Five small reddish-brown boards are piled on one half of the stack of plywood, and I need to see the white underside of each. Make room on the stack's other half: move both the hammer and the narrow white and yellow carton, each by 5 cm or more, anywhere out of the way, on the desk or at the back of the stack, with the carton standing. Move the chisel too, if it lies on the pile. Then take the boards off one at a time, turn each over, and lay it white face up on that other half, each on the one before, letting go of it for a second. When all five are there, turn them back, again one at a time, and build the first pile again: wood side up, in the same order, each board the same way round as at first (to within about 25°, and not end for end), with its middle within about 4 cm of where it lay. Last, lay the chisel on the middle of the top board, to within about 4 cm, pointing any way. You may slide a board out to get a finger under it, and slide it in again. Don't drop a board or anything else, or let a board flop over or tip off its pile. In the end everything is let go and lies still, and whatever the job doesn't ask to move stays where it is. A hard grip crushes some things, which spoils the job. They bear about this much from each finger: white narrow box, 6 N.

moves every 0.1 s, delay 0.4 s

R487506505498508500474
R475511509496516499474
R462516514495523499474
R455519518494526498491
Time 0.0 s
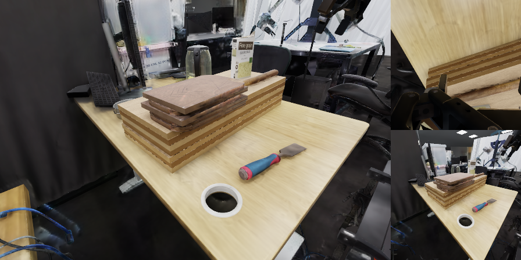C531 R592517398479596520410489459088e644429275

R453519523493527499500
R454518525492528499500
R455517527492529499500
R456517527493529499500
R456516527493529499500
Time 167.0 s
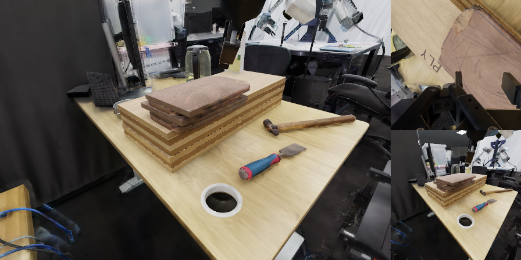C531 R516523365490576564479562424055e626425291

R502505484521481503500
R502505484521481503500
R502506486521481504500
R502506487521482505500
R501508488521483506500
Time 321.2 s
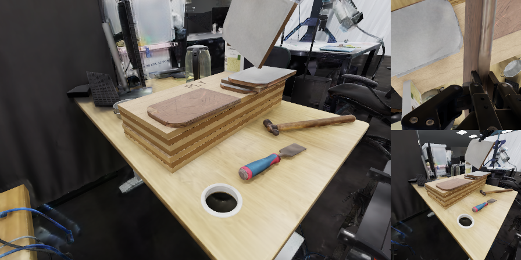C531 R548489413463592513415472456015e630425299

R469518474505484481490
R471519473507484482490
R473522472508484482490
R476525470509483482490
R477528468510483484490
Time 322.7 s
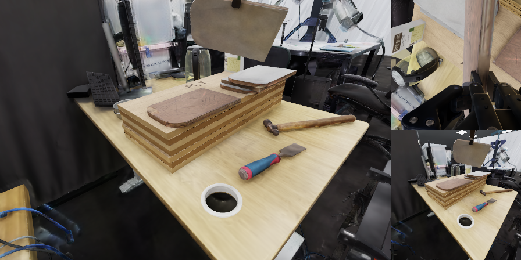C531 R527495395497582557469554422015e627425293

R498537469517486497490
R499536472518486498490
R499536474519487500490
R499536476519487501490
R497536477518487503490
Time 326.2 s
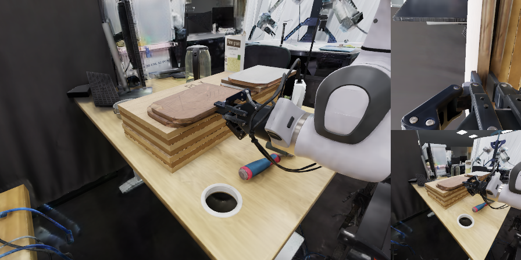C531 R511553367431502573503600501015e590437315

R502500501
R502500501
R502500501
R502500501
R502500501
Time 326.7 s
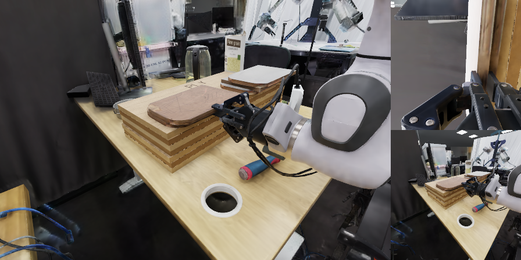C531 R510554366431500572500600500015e588438316

R502500501
R502500501
R502500501
R502500501500500499540
R502500501500500499540
R502500500500500499540
R501500499500500499528
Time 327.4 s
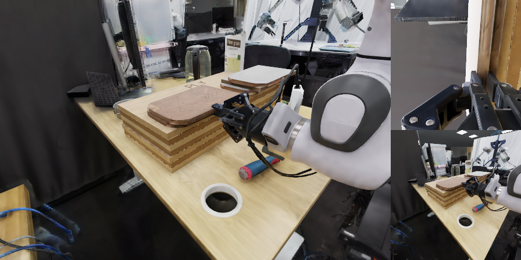C531 R510554366432500573500600500015e587438316

R501500499500500499515
hold
R500500498
R500500498
R500500498
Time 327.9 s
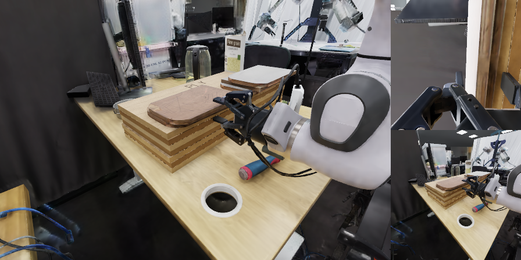C531 R510554367432500574500600500054e588438316

hold
hold
hold
hold
R508500491
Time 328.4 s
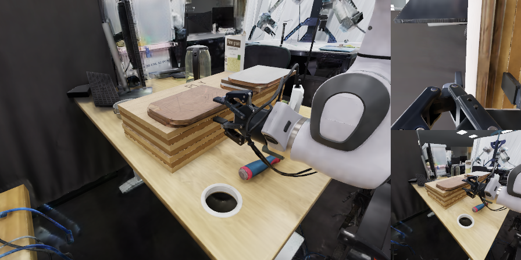C531 R510554367432500574500600500054e588438316

R514500485
R519497481498501500500
R522493481497503500500
R519484488493507500500
R516479495488510500500
R511472502484513500500
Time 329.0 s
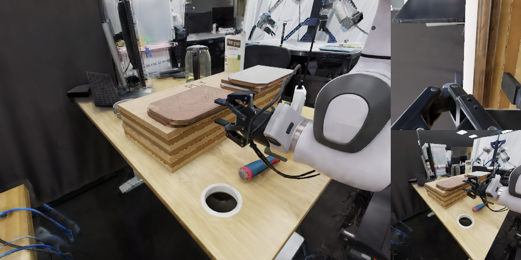C531 R512555365433502574501600498054e589437315

R509466508483515500500
R506463513482516499500
R503463518482517499500
R500466523482517499500
R499469527481518499500
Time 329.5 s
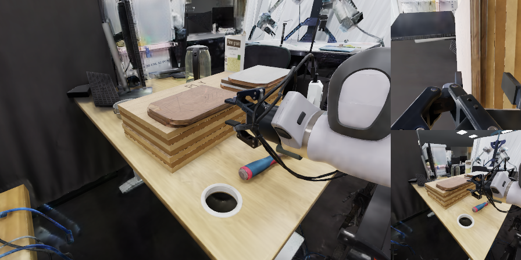C531 R518553362443515581504599484054e598431306

R498473531480518499500
R497475534480518499500
R496476536480518500500
R497478538480517501500
R497480539480517502500
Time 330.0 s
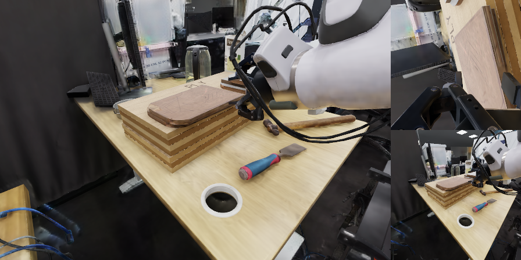C531 R521541366463538585499591459054e616426293

R498481540480517502500
R499482540480517502500
R499484540480517503500
R500487540481517504500
R501490541481518504500
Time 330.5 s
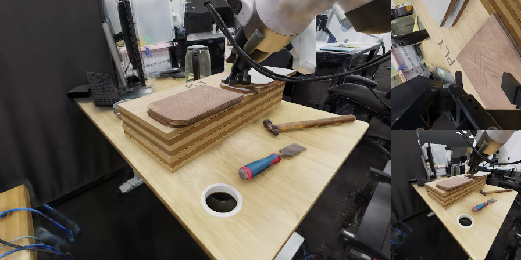C531 R520532374480558579487578439054e621425291

R502495541480518505500
R503498541480518504500
R505502540480518505500
R506505539480518505500
R508508536480518505500
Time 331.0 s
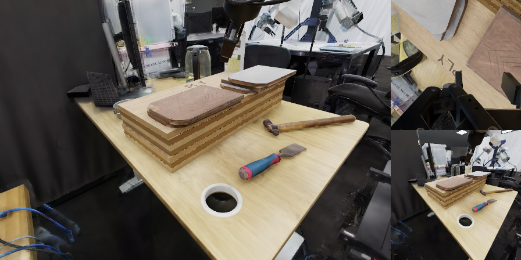C531 R520521385489578562464555425054e622425294

R510509535480518506500
R512510532480518507500
R514511530481518508500
R517513527481517509500
R520514524482517509500
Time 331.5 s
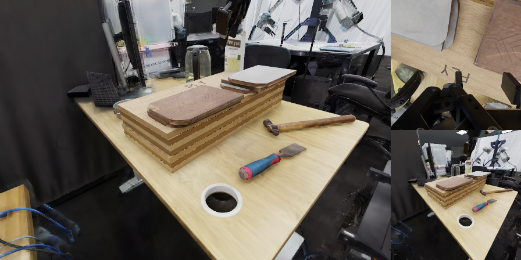C531 R522516395487589544441529424054e621425298

R522516521482517510500
R524518519483517511500
R526519516484516512500
R528520513485516513500
R531523508486516515500
